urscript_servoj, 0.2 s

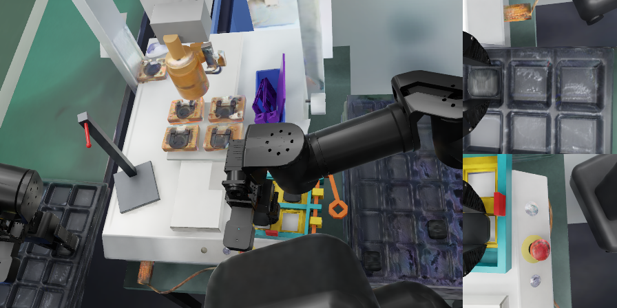R joints -84 -26 99 -109 11 19 83, 367 -2 40, -2 -4 -100, 41 91 -4, 37. L joints -95 58 -97 -80 -110 -83 21, 446 440 41, 0 1 -100, 41 91 1, 42. Camera -1 -9 967, 50 3 -86, -25 -95 -18
servoj([-1.4634, -0.4461, 1.7205, -1.9081, 0.1927, 0.3376, 1.4521]) # right
rq_move(155) # right
servoj([-1.6556, 1.0132, -1.6993, -1.3911, -1.9185, -1.4402, 0.3585]) # left
rq_move(141) # left

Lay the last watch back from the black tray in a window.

servoj([-1.4523, -0.4427, 1.7315, -1.9019, 0.2003, 0.3375, 1.4425]) # right
rq_move(255) # right
servoj([-1.6378, 1.0092, -1.6992, -1.3782, -1.9174, -1.4234, 0.3548]) # left
rq_move(144) # left
